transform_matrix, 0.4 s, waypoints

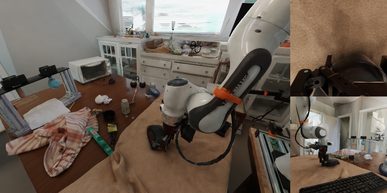R 498 147 28, 0 0 -100, 4 100 0, 82. Camera 396 524 544, 45 -72 -53, -85 -53 0
matrix: -0.999 0.037 0.000 0.498 0.037 0.999 -0.003 0.147 0.000 -0.003 -1.000 0.028; gripper: 0.082

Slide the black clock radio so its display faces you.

matrix: -0.968 -0.251 0.000 0.541 -0.251 0.968 0.001 0.100 0.000 0.001 -1.000 0.030
